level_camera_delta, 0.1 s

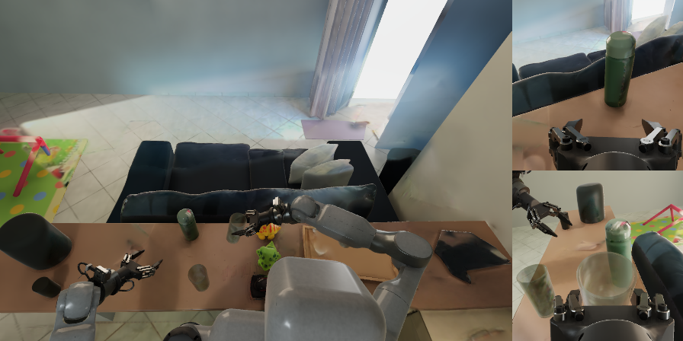R -66 917 487, -88 48 -2, 3 9 100, 67. L -379 941 370, 33 60 73, 91 0 -42, 89. Camera 1104, 2 75 66, 100 -3 0

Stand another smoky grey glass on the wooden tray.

R570460487498507513459
